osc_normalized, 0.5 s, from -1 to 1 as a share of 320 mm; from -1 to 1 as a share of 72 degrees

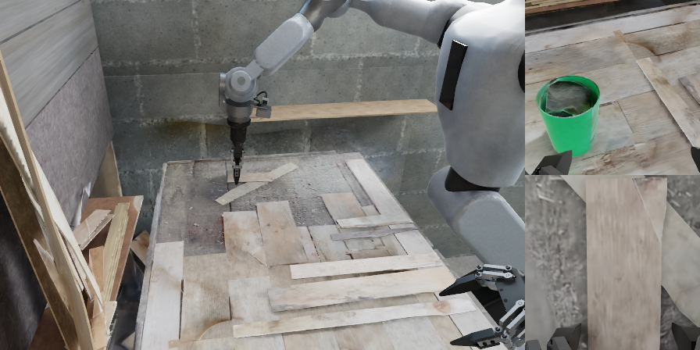R 588 -256 4, 6 0 -100, 2 100 0, 71. L 276 450 155, 79 -21 -58, -24 -97 3, 90. Camera 581 867 639, -6 -87 -49, -100 6 1

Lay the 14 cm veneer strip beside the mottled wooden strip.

[0.006, 0.003, 0.009, 0.000, -0.001, -0.002, -0.52, 0.000, 0.000, 0.000, 0.000, 0.000, 0.000, -1.00]
